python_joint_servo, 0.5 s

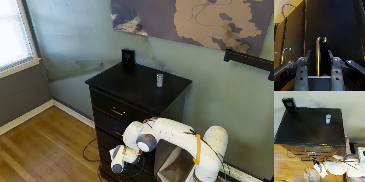R joints 7 88 -6 -68 -108 136 90, 696 -93 -548, 56 -65 -52, -1 -63 78, 40. Camera -101 733 791, 50 -67 -55, -81 -59 0
arm.servo_j([0.115, 1.532, -0.100, -1.190, -1.893, 2.375, 1.575])
arm.gripper.move(0.040)

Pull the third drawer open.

arm.servo_j([0.097, 1.546, -0.091, -1.183, -1.913, 2.403, 1.580])
